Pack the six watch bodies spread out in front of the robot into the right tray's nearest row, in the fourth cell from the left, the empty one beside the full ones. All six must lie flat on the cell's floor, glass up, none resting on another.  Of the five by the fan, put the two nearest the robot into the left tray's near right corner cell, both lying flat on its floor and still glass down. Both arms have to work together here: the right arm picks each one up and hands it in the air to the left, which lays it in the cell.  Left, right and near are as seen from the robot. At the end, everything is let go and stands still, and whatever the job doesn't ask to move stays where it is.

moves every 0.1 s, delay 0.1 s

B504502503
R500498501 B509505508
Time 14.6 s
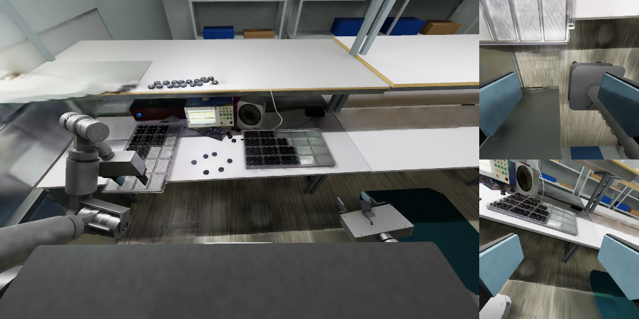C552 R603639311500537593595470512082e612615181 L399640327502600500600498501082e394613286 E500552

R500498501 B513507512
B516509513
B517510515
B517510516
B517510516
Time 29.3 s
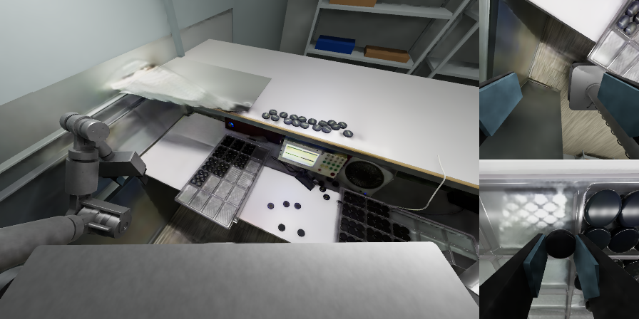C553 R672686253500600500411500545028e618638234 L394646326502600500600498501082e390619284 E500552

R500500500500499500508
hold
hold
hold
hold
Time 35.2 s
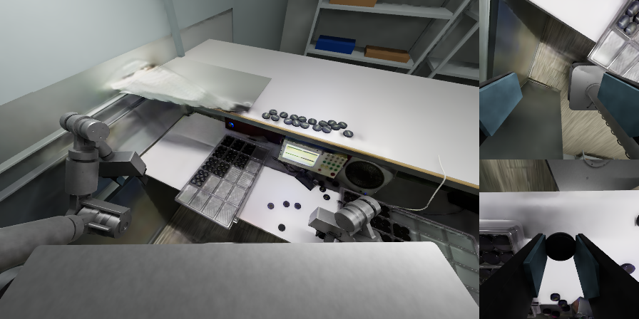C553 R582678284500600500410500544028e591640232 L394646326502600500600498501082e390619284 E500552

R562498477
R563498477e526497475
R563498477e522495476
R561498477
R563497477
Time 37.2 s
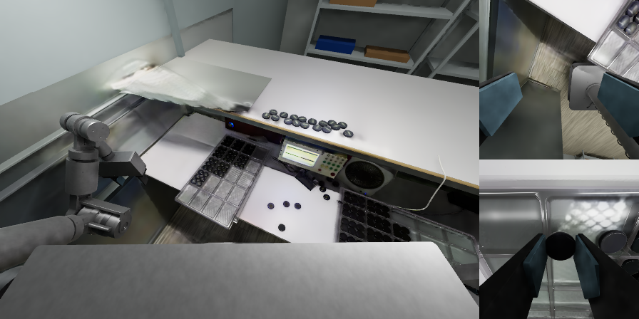C553 R687685244500600499410500544028e640622204 L394646326502600500600498501082e390619284 E500552

hold
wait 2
R500500502
R500501503
R500501502500500500514
R500500501500500500508
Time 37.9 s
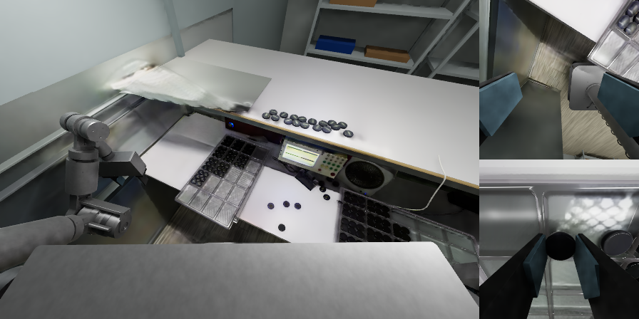C553 R686686245500600499410500544031e639622205 L394646326502600500600498501082e390619284 E500552

hold
hold
hold
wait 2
R499493500500500500505
R499486500500500500505
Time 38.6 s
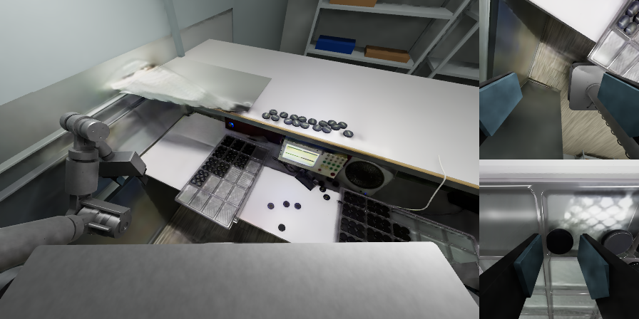C553 R686686245500600499410500544038e639622205 L394646326502600500600498501082e390619284 E500552

R492480506
R485477510
R471486519500498500500
R459495526
R451499531501498500500
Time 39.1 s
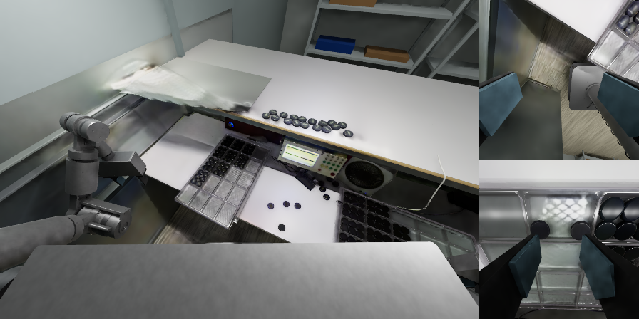C553 R677677251500600499410501543041e638624207 L394646326502600500600498501082e390619284 E500552

R446500534501497500500
R444501535500497500500
R443500536500497500500e471521531
R443500536501497500500e469520534
R443501537501497501500
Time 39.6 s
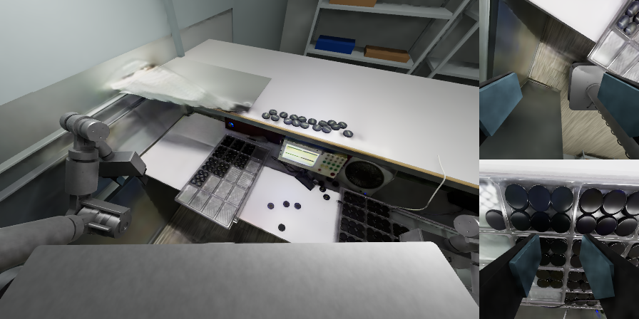C553 R648677269501600499408502540041e625633219 L394646326502600500600498501082e390619284 E500552

R444500536500497501500
R444500536501497500500
R444500535501497501500
R443500535500497501500e458506536
R443500535500497500500e456503535
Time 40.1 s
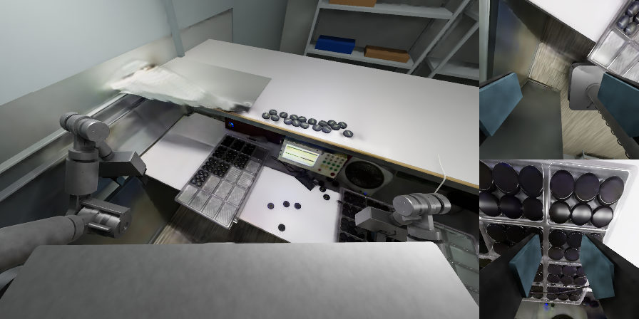C553 R619677288501600500407501536041e609639236 L394646326502600500600498501082e390619284 E500552

R442500535
R443499535500497500500
R443499535500497500500
R444499535501497501500
R444499535501497501500
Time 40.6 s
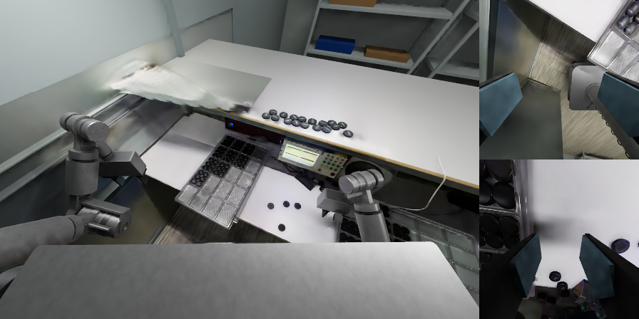C553 R589678306501600499405501532041e589638252 L394646326502600500600498501082e390619284 E500552

R450501531
R457502526500498500500
R471512517
R482521511e505498506
R492521504e513501502
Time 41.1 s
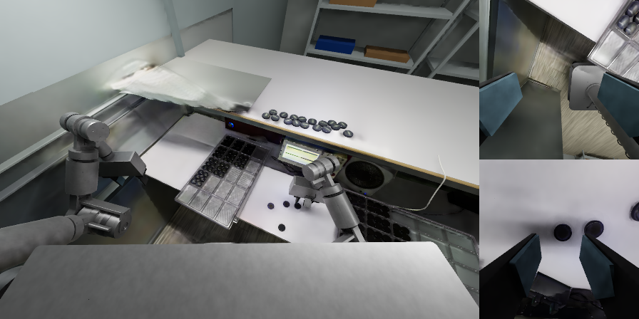C553 R566681320500600501404500529041e577633262 L394646326502600500600498501082e390619284 E500552

R500518501
R501510499
R500503499
hold
hold
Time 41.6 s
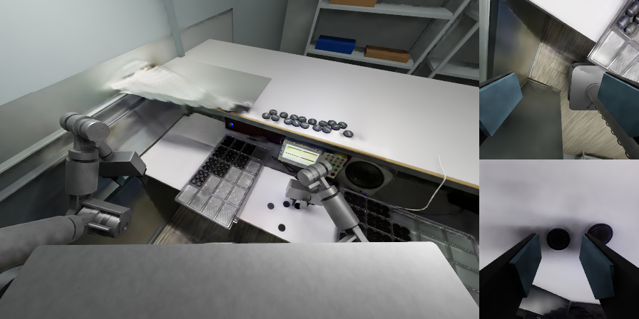C553 R566687320501600500404501529041e581633262 L394646326502600500600498501082e390619284 E500552

R502505500
R503510501
R502512500
R501513500e512501500
R500509499e513500502
R503504499
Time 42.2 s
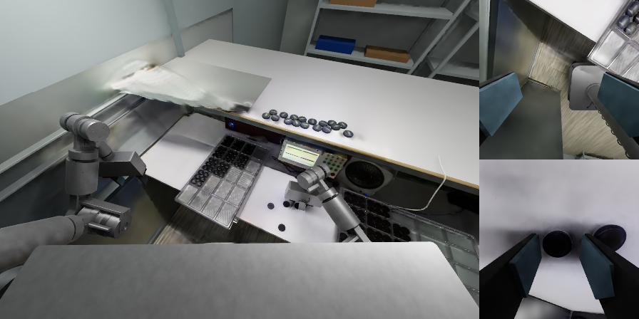C553 R566692321500600500404500529041e583634262 L394646326502600500600498501082e390619284 E500552

R501501500500499500481
R500500500500499500481
R500500500500500500491
R500501500500500500495
R500501500500500500495
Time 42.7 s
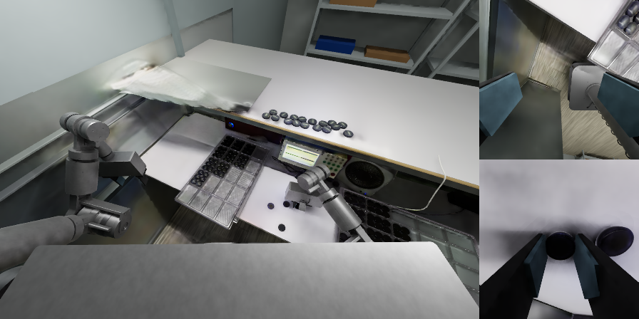C553 R566692321501600500404501528028e585634262 L394646326502600500600498501082e390619284 E500552

R500500500500500500495
R500500500500500500505
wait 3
R500493500
R500485500
R505475497
R511468494
R523475487e518503497
R532485480500501500500e525506488
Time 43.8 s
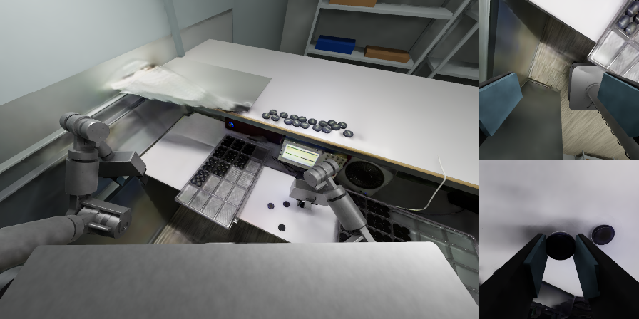C553 R570682318500600500404500528028e587634261 L394646326502600500600498501082e390619284 E500552

R546493471500503499500
R553497467
R556499464500503500500
R556500464499503500500
R557499464499503500500
